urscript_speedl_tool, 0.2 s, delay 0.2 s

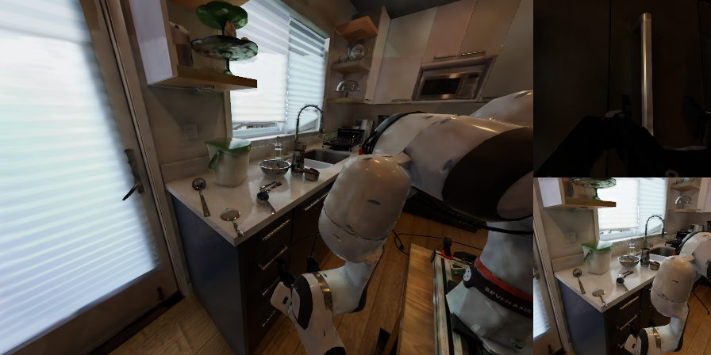R 55 590 503, -26 30 92, 25 94 -23, 51. Camera 377, 0 37 93, 100 -1 0

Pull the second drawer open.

speedl(in_tool([-0.004, -0.003, 0.100, 0.00, 0.00, 0.00]), a=5)
rq_move(106)
